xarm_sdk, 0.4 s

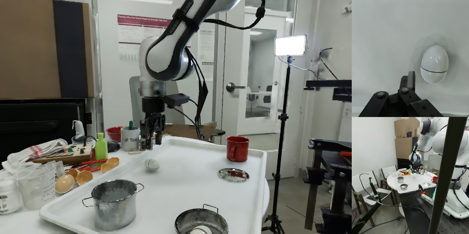R 668 -83 95, -1 0 -100, -3 100 0, 63. Camera 330 511 309, 39 -90 -17, -92 -40 0
arm.set_servo_cartesian([668.0, -83.2, 94.5, 179.8, -0.4, -178.5])
arm.set_gripper_position(615)

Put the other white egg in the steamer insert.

arm.set_servo_cartesian([675.9, -82.3, 91.9, 179.7, -0.4, -180.6])
